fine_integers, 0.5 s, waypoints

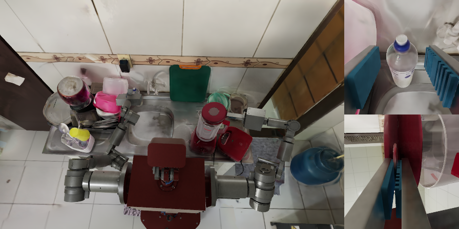R 376 -300 561, 27 94 -22, -6 -21 -97, 3. L 629 278 369, 82 4 -58, 4 -100 0, 43. Camera -125 -25 1508, 46 2 -89, 4 -100 -1
37615,-30008,56074,-17820,2508,-2001,330,62865,27820,36851,-27692,-563,-14374,4323

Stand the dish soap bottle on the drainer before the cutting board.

37643,-29114,53465,-16922,2331,-2268,0,65456,28104,34983,-27605,-586,-14592,4170
